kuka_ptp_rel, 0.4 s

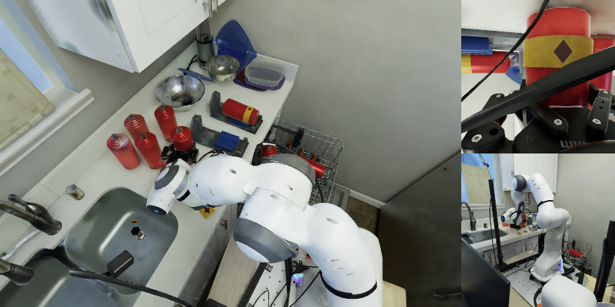R joints 95 34 -10 -105 -96 118 140, 694 -246 88, 32 -92 -22, 94 33 -1, 82. Camera 249 197 878, 25 -50 -83, -89 -45 0

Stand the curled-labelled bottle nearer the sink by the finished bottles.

PTP_REL {A1 0.06, A2 -0.01, A3 -0.06, A4 0.03, A5 0.08, A6 0.04, A7 -0.05}
GRIP(60.1)
